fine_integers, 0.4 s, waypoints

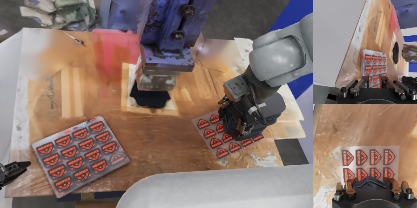R 360 -235 31, 5 -15 -99, 94 35 0, 61. L 263 259 61, 53 -71 -46, 20 -43 88, 23. Camera -6 192 714, 52 -29 -81, -16 -96 24
36008,-23454,3119,17212,24683,-1422,6101,26321,25925,6136,20083,5587,4480,2330

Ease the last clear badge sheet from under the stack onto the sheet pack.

36082,-23782,2970,17267,24681,-1375,5987,26261,26042,7360,20061,5617,4480,2373
